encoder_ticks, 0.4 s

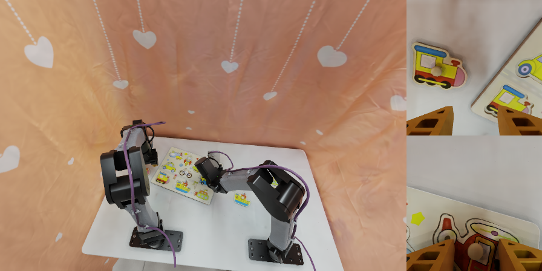R joints 50 110 52 6 34 36, 337 33 20, 75 3 -66, 4 -100 0, 33. L joints 19 99 69 -60 0 2, 286 328 69, 1 -1 -100, 30 -96 1, 33. Camera -109 62 811, 63 3 -78, 9 -100 3
2621,3298,2636,2112,2437,2460,33,2267,3169,2832,1364,2051,2069,33

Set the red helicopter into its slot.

2602,3182,2664,1953,2427,2463,34,2109,3098,2766,1449,2041,1977,34
